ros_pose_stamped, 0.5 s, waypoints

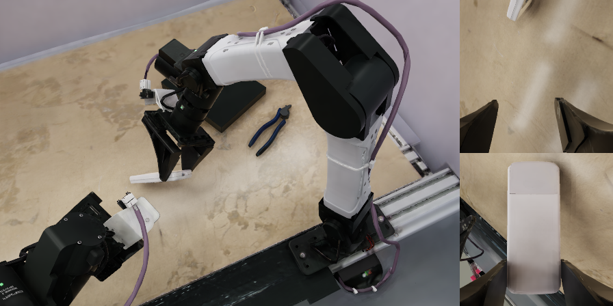R 237 -61 85, -14 64 -76, 21 -73 -65, 54. L 175 97 92, 65 -41 -64, -76 -38 -53, 66. Camera -133 -23 731, 48 -20 -86, -41 -91 -1
right_pose: {position: {x: 0.2367, y: -0.0614, z: 0.0847}, orientation: {x: -0.930, y: -0.123, z: 0.028, w: 0.346}}
right_gripper: {position: 0.0540}
left_pose: {position: {x: 0.1746, y: 0.0973, z: 0.0921}, orientation: {x: -0.714, y: 0.555, z: -0.425, w: 0.041}}
left_gripper: {position: 0.0658}

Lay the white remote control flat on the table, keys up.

right_pose: {position: {x: 0.2217, y: -0.0518, z: 0.1508}, orientation: {x: -0.836, y: -0.004, z: 0.250, w: 0.488}}
right_gripper: {position: 0.0126}
left_pose: {position: {x: 0.1532, y: 0.0528, z: 0.1273}, orientation: {x: -0.564, y: 0.492, z: -0.647, w: 0.144}}
left_gripper: {position: 0.0781}
